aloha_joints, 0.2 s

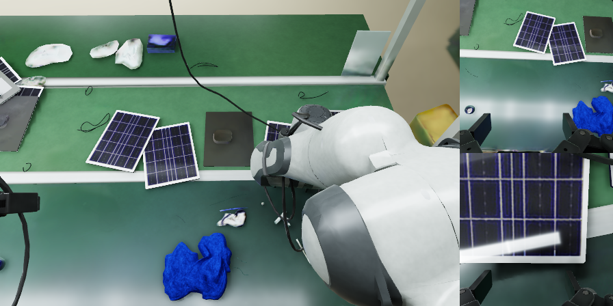R joints 25 36 -16 -118 20 154 5, 586 -201 13, 5 -2 -100, -20 -98 1, 88. L joints 7 -62 6 -161 0 125 7, 345 336 407, 45 -2 -89, 3 -100 4, 88. Camera 115 -12 877, 57 -1 -82, -1 -100 0
[0.118, -1.086, 0.100, -2.817, -0.002, 2.184, 0.118, 0.99, 0.442, 0.628, -0.278, -2.058, 0.345, 2.685, 0.085, 1.00]

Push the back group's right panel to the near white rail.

[0.118, -1.086, 0.100, -2.817, -0.002, 2.184, 0.118, 0.99, 0.431, 0.643, -0.267, -2.048, 0.351, 2.695, 0.078, 1.00]
